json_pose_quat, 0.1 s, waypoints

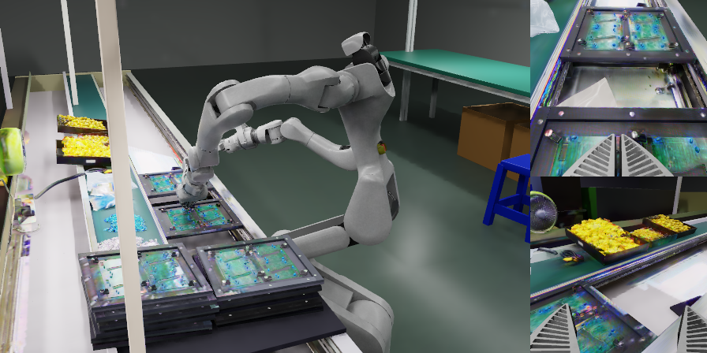R 512 -250 108, 94 -4 -33, -4 -100 2, 118. L 407 119 15, 48 -55 -68, -75 -66 0, 3. Base. Camera -533 1758 806, 34 -88 -34, -93 -36 0
{"right": {"position": [0.512, -0.250, 0.108], "rotation": [0.019, 0.815, -0.010, 0.579], "gripper": 0.118}, "left": {"position": [0.407, 0.119, 0.015], "rotation": [0.165, 0.836, -0.377, 0.363], "gripper": 0.003}, "base": [0.000, 0.000, 0.000]}

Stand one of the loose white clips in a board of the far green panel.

{"right": {"position": [0.513, -0.249, 0.108], "rotation": [0.018, 0.815, -0.007, 0.579]}, "left": {"position": [0.405, 0.120, 0.012], "rotation": [0.166, 0.835, -0.381, 0.362], "gripper": 0.000}}
